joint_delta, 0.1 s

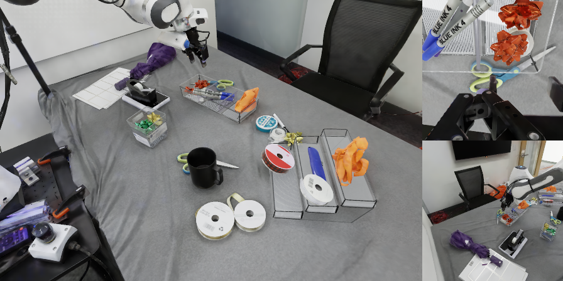R joints 9 50 1 -78 -1 143 -2, 788 144 140, 24 5 -97, -20 98 0, 64. Camera 276 -715 625, 39 62 -68, 81 -59 -7

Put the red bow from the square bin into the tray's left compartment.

R503429498411498493508501
